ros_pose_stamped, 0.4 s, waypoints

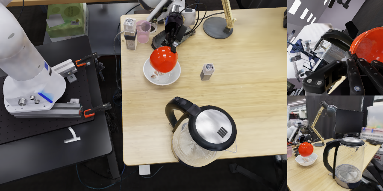R 494 -28 152, -39 -92 8, -53 16 -83, 4. Camera 260 -447 709, 13 43 -89, 96 -28 0
pose: {position: {x: 0.4942, y: -0.0281, z: 0.1519}, orientation: {x: 0.062, y: -0.677, z: 0.646, w: 0.347}}
gripper: {position: 0.0038}

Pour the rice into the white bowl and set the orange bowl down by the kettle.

pose: {position: {x: 0.4937, y: -0.0259, z: 0.1538}, orientation: {x: 0.062, y: -0.672, z: 0.649, w: 0.351}}
gripper: {position: 0.0000}
